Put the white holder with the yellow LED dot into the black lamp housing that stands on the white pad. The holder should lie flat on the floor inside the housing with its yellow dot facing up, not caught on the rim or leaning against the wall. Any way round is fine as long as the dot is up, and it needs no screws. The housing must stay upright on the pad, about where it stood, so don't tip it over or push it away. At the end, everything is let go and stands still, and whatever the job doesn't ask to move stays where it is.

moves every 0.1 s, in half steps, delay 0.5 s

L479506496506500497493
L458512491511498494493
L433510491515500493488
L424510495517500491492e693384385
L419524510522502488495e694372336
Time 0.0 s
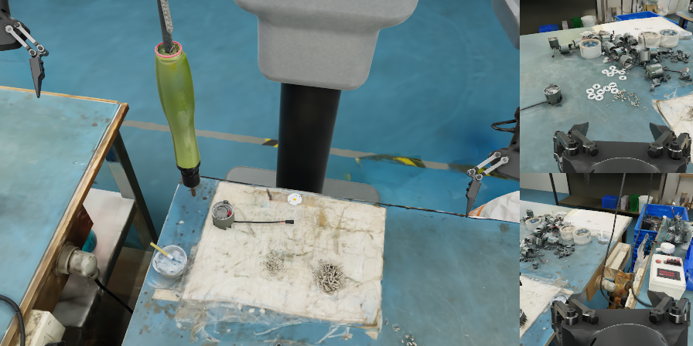C553 R405623376518556419403500478090e435592517 L593659342464557426411502545090e622620484

L444520514517504493492e613424380
L470510513508506497493e541468446
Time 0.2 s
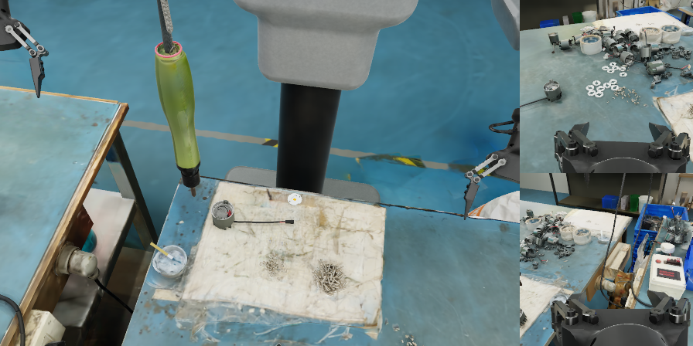C553 R405623376518556419403500478090e435592517 L590662341466561428410502544084e626619481

L495502505502502500495
hold
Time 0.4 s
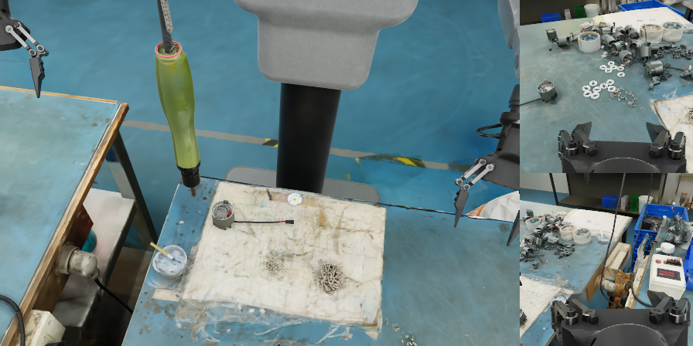C553 R405623376518556419403500478090e435592517 L585661339469564430409502542077e639613471

hold
hold
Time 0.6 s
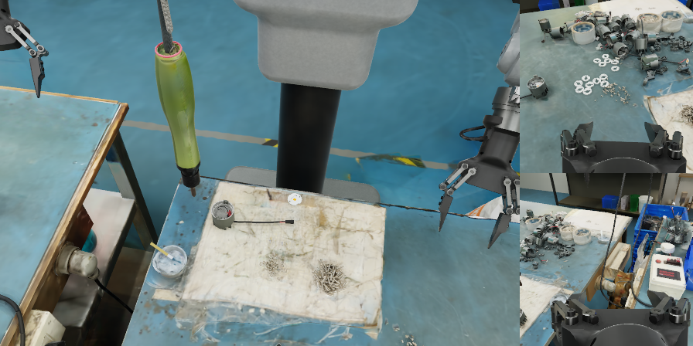C553 R405623376518556419403500478090e435592517 L578663340470570435410502543075e652605461

hold
L480506489506498497500
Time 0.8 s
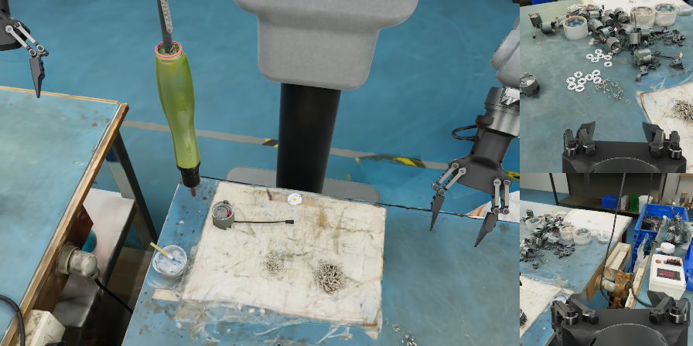C553 R405623376518556419403500478090e435592517 L578664340470570436410502544070e654603457

L462514478511498494500
L441518478515502491491e550488314
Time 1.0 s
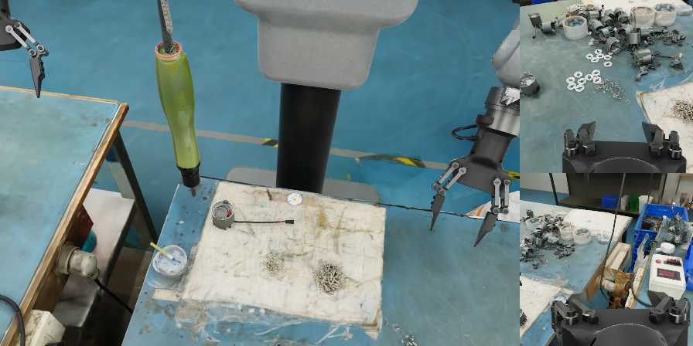C553 R405623376518556419403500478090e435592517 L578664340470570436410502544070e654603458

L436522481516500489491
L434520481516500489494
L455512488511500494500e488520386
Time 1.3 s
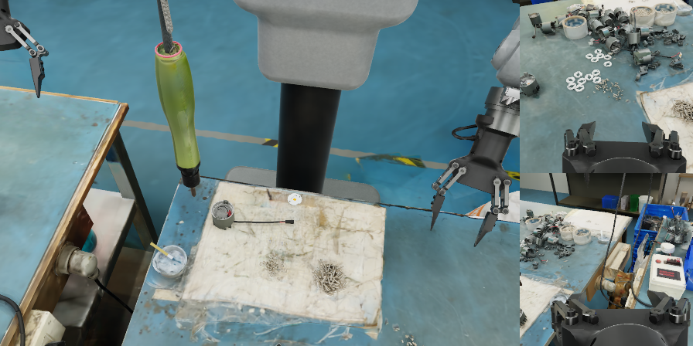C553 R405623376518556419403500478090e435592517 L575665339471573437409501542070e658602448

L454512494513500492495e476524386
L441516502517498491495
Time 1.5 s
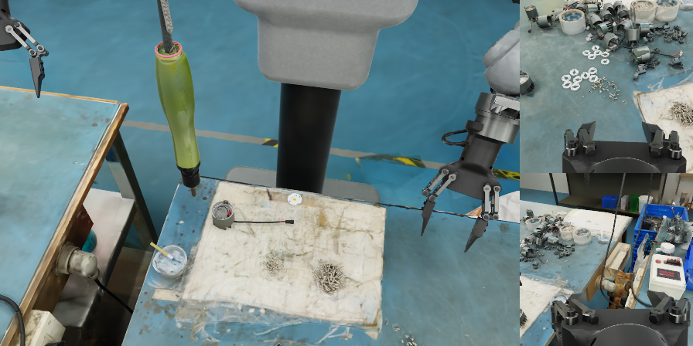C553 R405623376518556419403500478090e435592517 L571666338473576441409501542067e661602435

L426516505517500491500
L453510500509502494500e459528420
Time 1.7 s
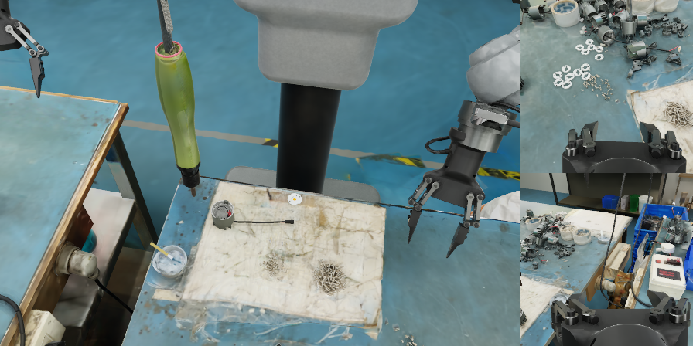C553 R405623376518556419403500478090e435592517 L564668337475580445409500542061e661604420

L461510509509500494495
L454514524515496491495
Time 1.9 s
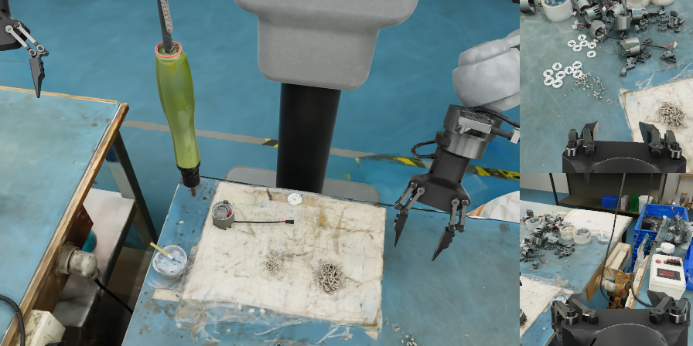C553 R405623376518556419403500478090e435592517 L561670337478583449409501541060e659608409

L431516533519498493500e437496383
L460510515509498496500e473452403
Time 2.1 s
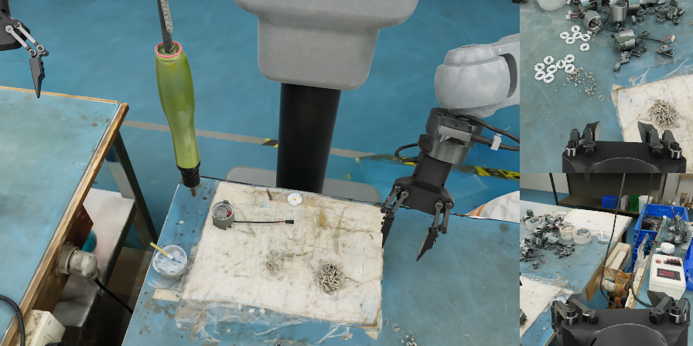C553 R405623376518556419403500478090e435592517 L553672338481587455409501541057e654613398

L478508512507500493495
L462514537515498491500
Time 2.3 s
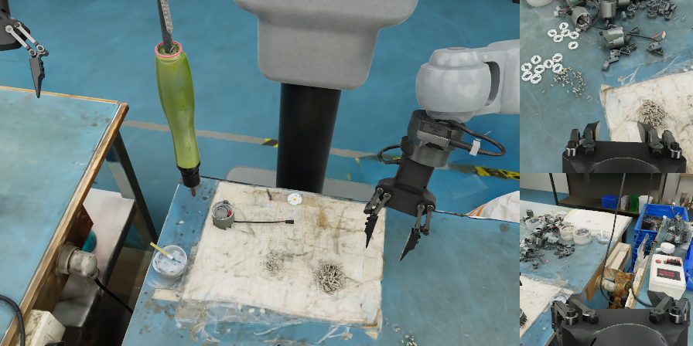C553 R405623376518556419403500478090e435592517 L551673339483589458408502540055e648618391

L448514542515498491500e431430384
L475508517507500493500
